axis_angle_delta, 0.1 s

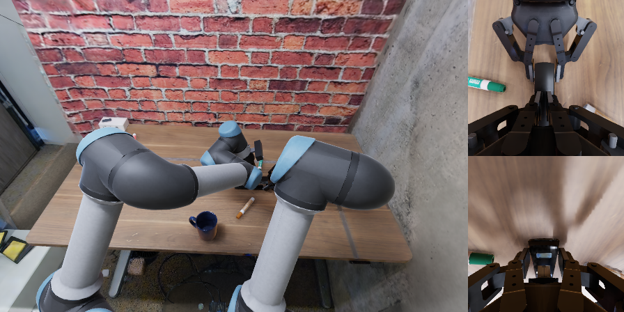R 609 -213 24, -1 64 -77, -100 0 1, 35. L 609 -157 81, 0 -43 -90, -100 -1 0, 7. Camera -77 -48 904, 70 -1 -72, 2 -100 3

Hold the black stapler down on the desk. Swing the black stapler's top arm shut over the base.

right position: 0.0 0.0 0.0; rotation: 0.50 -0.05 -0.86 0.1; gripper: 0.0
left position: 0.0 -0.3 -0.7; rotation: 0.44 0.89 -0.08 0.1; gripper: 0.7
